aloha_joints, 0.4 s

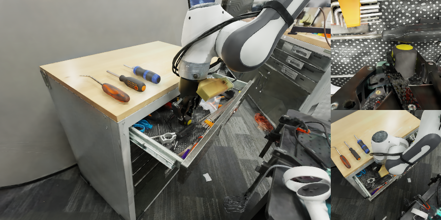R joints -11 30 31 -127 -29 150 49, 501 204 -101, -1 1 -100, 12 99 1, 30. Camera 293 609 253, 48 -66 -58, -77 -63 7
[-0.198, 0.526, 0.536, -2.209, -0.512, 2.618, 0.848, 0.36]

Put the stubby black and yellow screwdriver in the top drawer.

[-0.161, 0.548, 0.506, -2.175, -0.531, 2.611, 0.894, 0.00]
